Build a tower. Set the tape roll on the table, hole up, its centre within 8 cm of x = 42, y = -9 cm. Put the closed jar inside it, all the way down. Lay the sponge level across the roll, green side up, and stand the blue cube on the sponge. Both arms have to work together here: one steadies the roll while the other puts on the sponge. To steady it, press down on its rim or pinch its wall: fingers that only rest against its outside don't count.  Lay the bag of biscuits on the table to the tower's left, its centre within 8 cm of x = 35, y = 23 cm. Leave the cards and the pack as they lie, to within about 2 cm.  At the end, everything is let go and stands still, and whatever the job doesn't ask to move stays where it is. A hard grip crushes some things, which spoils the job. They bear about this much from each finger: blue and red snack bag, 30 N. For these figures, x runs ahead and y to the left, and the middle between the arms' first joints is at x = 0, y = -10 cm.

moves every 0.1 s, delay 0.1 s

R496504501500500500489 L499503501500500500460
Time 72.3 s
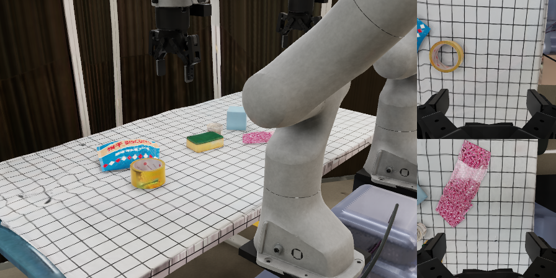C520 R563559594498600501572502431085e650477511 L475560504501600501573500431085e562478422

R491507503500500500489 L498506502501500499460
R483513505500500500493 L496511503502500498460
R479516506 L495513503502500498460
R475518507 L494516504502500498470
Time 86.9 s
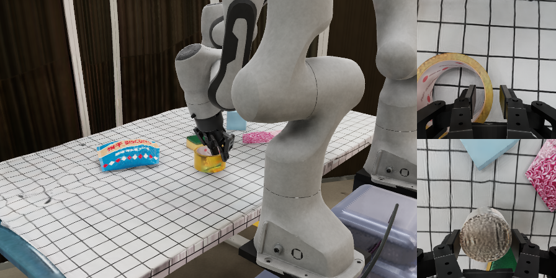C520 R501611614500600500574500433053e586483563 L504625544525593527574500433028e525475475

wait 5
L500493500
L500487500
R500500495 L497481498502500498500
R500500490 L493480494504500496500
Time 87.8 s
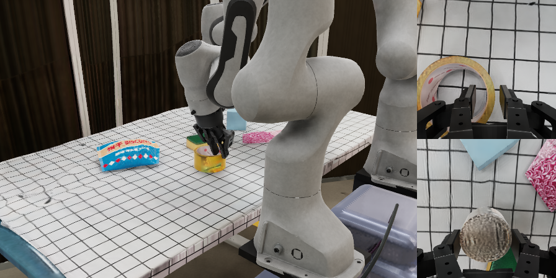C520 R501611614500600500574500433053e586483563 L504622545525593528574500433028e526474472

R499500481500501500490 L485483491507500493474
R498500476 L482486490510500491474
R498500470500502500490 L479492489513500489477
R498500468 L477496488514501488487
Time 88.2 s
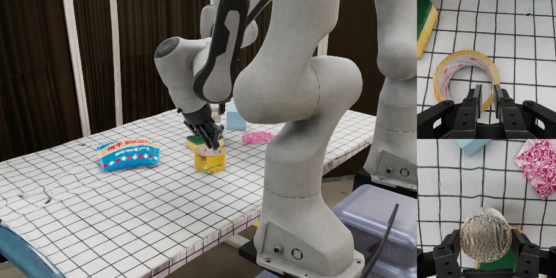C520 R501611605500600500573499432053e587482560 L497616541534585539575500434010e524472466

R498500468500502500490 L475500489513501488500
R498500469 L474502490513500488500
R498500469501502500490 L478502491512500489500
R498500468 L481503491511501490500
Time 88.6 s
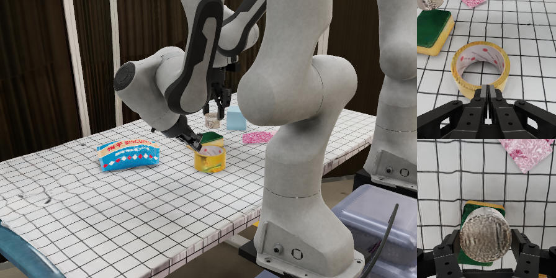C520 R500611592501600499572499430053e588480555 L487616536548569554575500434002e515475468

R499500468500502500490 L486502494508501493498
R499500469 L491501496505501494498
R498499469500502500490 L498499498502501497498
R497499468 L500499498
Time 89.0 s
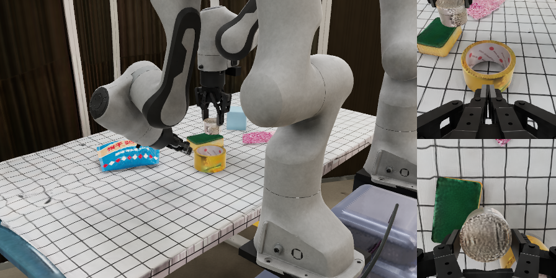C520 R499611578501600499570499428053e589478551 L481617534554558561575500433002e506479472

R498500468501502500490
R499501470 L501499499
R499500483
R499499485500501500490
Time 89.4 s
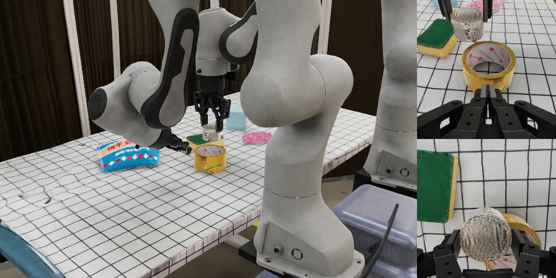C520 R498611565501600500568500427053e589477547 L481617534555557561574500433002e506479472

R499500485
R499501478500501500490
R499500487
R499499494
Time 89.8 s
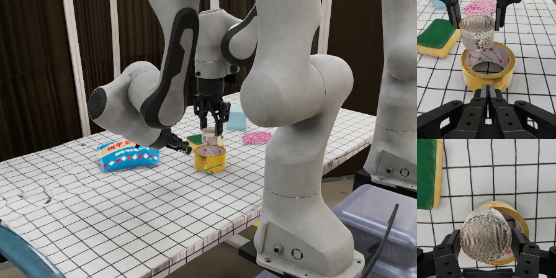C520 R497611557501600500567499426053e589477546 L481616534555557561574500433002e506479472

R499500494
R499500489500501500490
R499500490
R500500493
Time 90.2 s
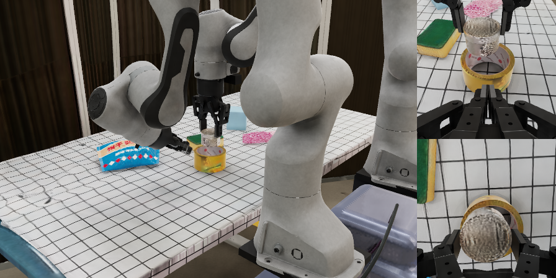C520 R497611554500600500567499425053e589477545 L481616534555557561574500433002e506479472

R499500494
R499500493
R499500494
R500500496
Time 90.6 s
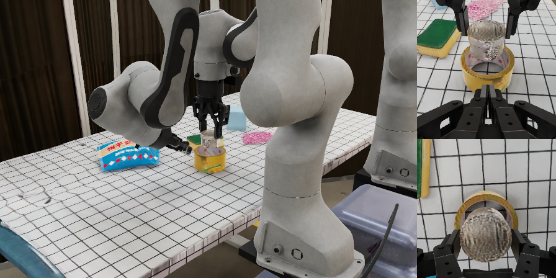C520 R497611551500600500566499425053e589477544 L481616534555557561574500433002e506479472

R500500499
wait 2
R499503500
R499507500
R499514500
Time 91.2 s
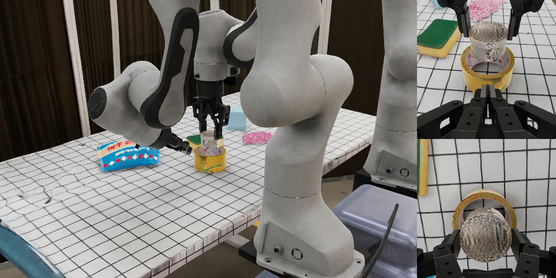C520 R497612551500600500566499425053e589477544 L481616534555557561574500433002e506479472

R499517500
R499513501
R498509501
R498507500
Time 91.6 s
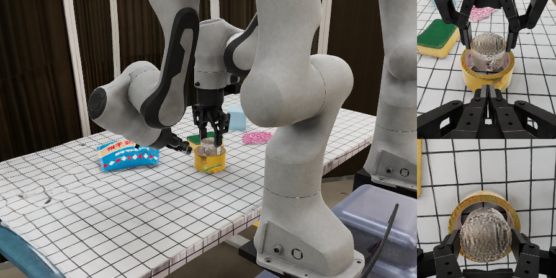C520 R497617551500600500566499425053e586479545 L481616534555557561574500433002e506479472

R498509500
R498509500
R498508501
R499508500
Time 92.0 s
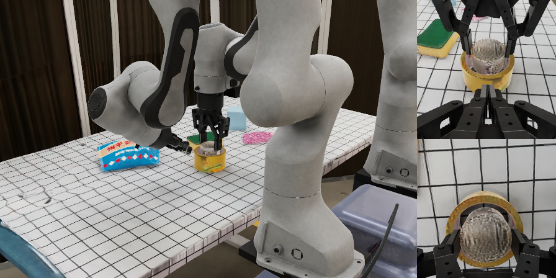C520 R497620551500600500566499425053e584480546 L481616534555557561574500433002e506479472

R499505500
R499502500501501500515
R498500500501501500515
R499501500500500500515
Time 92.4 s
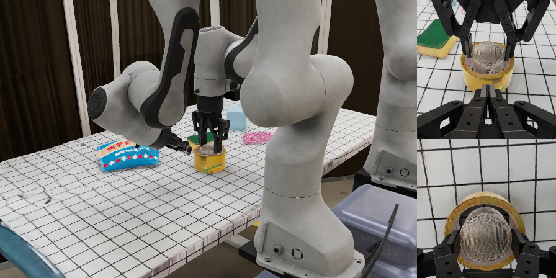C520 R497622551500600500566500425057e583481546 L481616534555557561574500433002e506479472

R499501501500500500508
hold
hold
hold
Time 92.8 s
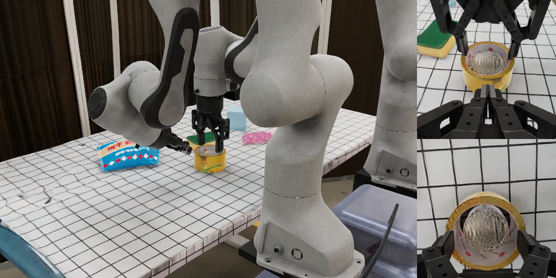C520 R497622551500600500566500425068e583481546 L481616534555557561574500433002e506479472

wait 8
R500493501500500500517
R500486503500500500517
R502481509500501500513
R503482514
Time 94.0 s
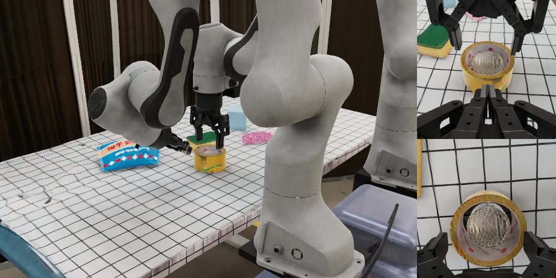C520 R496619552500600501565501424083e584480546 L481616534555557561574500433002e506479472

R503489521499501499500
R503492526499502499500
R502495530 L501500500
R502497530500502500500 L502500501
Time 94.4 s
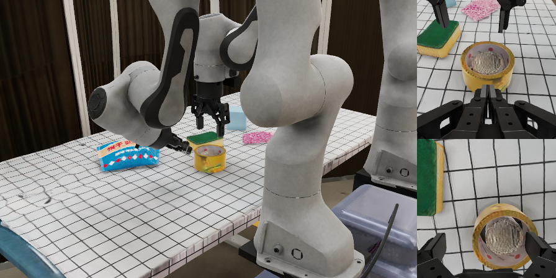C520 R497614562500600500564500423085e587478547 L481616534555557561574500433002e506479472

R502499529 L504501504
R501499529499502500500 L505501507
R501500530499503500500 L508502510
R501501530 L509502512
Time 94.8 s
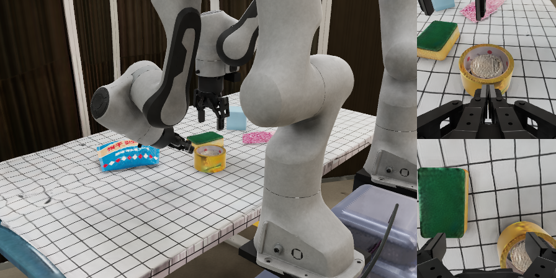C520 R497614575500600500561500420085e587479551 L483616536555557560574500433002e506479473

R501502526500501500500 L509502511
R501502522499502500500 L507501510
R500501517 L506501508
R500500509 L503501505
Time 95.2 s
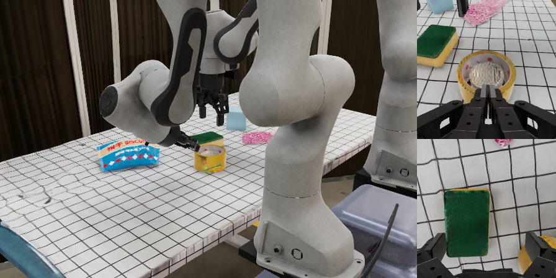C520 R498614586500600500558500419085e586480554 L487617540555557560574500433002e508479474

R500500507 L503501504
R501500507500501500500 L502501504
R501500510 L503501505
R501500508 L503501504
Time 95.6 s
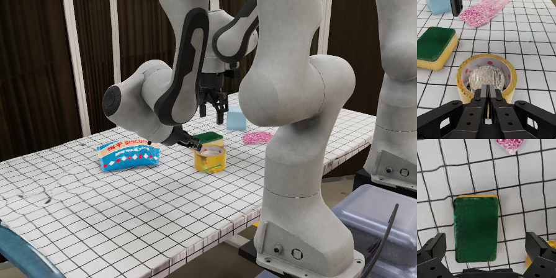C520 R498614589500600500558500418085e585481555 L488617541555557560574500433002e508479474

R500500507 L502501503
R500500507 L502501503
R501500508499501499500 L502501504
R501500505 L502501504
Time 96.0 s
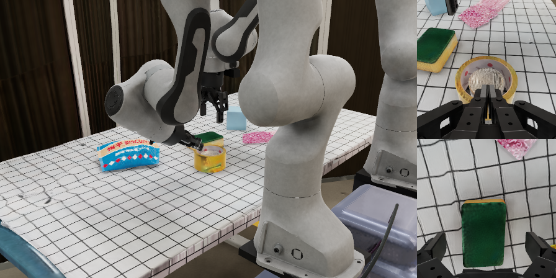C520 R498615593500600500557500418085e585481556 L489617542555557560574500433002e508479475

R500500502 L501501502
hold
hold
hold
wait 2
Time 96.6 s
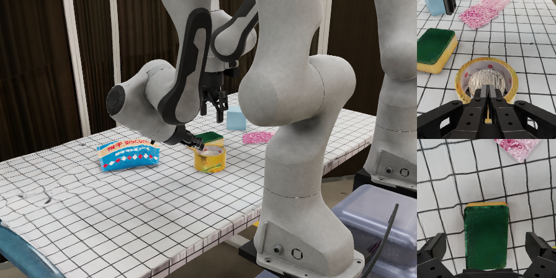C520 R498615594501600500557500418085e585482557 L490617543555557560574500433002e508479475

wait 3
R500505500 L500502500
R500511500 L500503500
R499521499 L500506500
R499527500 L499508500
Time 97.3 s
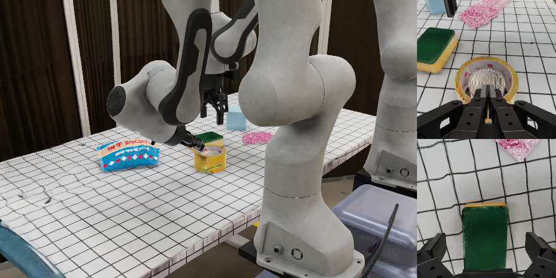C520 R498618593501600499557499418085e583483558 L490618543555558561574500433002e508479475

R499531500 L498508501
R498532500 L498508501
R498519501501500501460 L499504501
R498505501501500501460 L500503500
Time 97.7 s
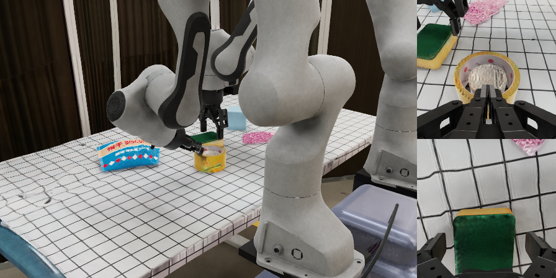C520 R498630593500600499557499418083e577488561 L489620543555557561574500433002e507480477

R500496502501500500460 L500503500
R501499500501500499460 L500503500
R501501500501500499460 L500503500
R500501500501501500460 L500503500
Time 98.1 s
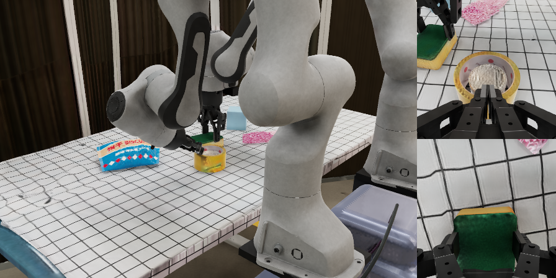C520 R498630593500600500557500418054e577488561 L489620543555557561574500433002e506481477

R500501500500500500460 L500503500
R500501500500500500460 L500503500
L500503500
L500503500
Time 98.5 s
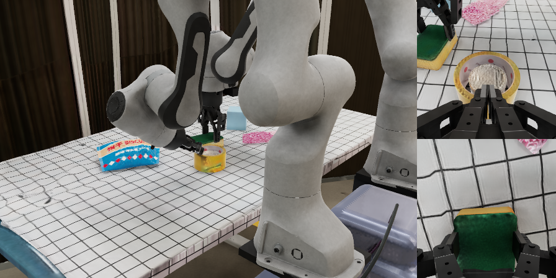C520 R498630593500600500557500418054e577488561 L489620543555557561574500433002e506481477

L500503500
L500503500
R500492500 L500503500
R500485500 L500503500
R500473500 L500503500
R501470499 L500503500
R502479498 L500503500
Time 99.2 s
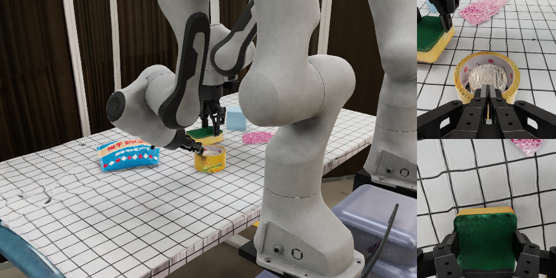C520 R497623593500600500556500417054e580486559 L489620543555557561574500433002e506481477

R502485498 L500503500
R501487499 L500503500
R501483499 L500503500
R501485499 L500503500
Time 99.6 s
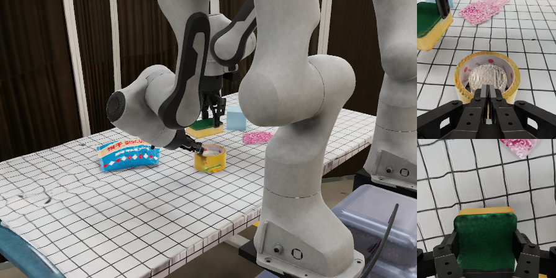C520 R497617593500600500556500417054e583483557 L489620543555557561574500433002e506481477

R501490499 L500503500
R501495499 L500503500
R501494500 L500503500
R501492499 L500503500
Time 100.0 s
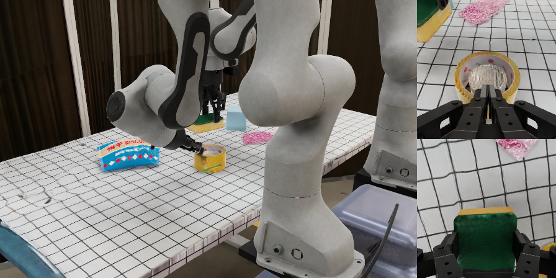C520 R498613593500600500556500417054e585481556 L489620543555557561574500433002e506481477

R501490499 L500503500
R500490499 L500503500
R500494500 L500503500
R501497500 L500503500
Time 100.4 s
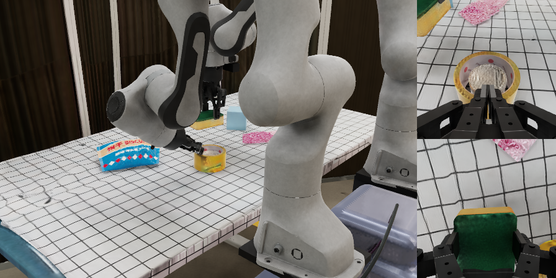C520 R497610593500600500556500417054e587480555 L489620543555557561574500433002e506481477

R501499499 L500503500
R501499499 L500503500
R501498499 L500503500
L500503500
L500503500
L500503500
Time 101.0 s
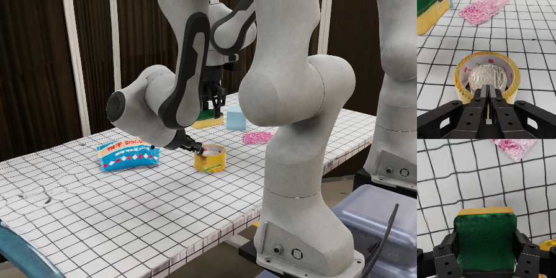C520 R498610593500600500556500417054e587480555 L489620543555557561574500433002e506481477

L500503500
L500503500
R499500497500496500490 L500503500
R499500495500493500490 L500503500
R499499491500489500490 L500503500
R499499490500485500490 L500503500
